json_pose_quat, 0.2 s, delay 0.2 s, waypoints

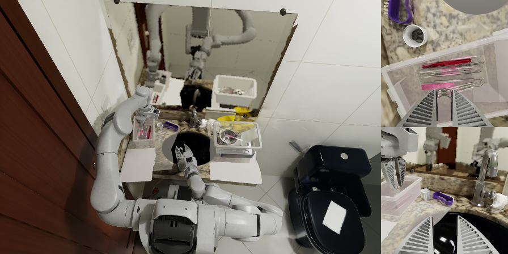R 486 38 101, 86 34 -37, 37 -93 0, 41. L 636 307 73, 2 19 -98, -100 9 0, 26. Camera -169 -42 1303, 56 3 -83, 8 -100 2
{"right": {"position": [0.486, 0.038, 0.101], "rotation": [0.103, -0.814, -0.156, -0.550], "gripper": 0.041}, "left": {"position": [0.636, 0.307, 0.073], "rotation": [0.072, -0.670, 0.736, 0.065], "gripper": 0.026}}

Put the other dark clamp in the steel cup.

{"right": {"position": [0.487, 0.038, 0.101], "rotation": [0.104, -0.816, -0.155, -0.547], "gripper": 0.040}, "left": {"position": [0.660, 0.228, 0.135], "rotation": [0.070, -0.657, 0.750, 0.027], "gripper": 0.021}}
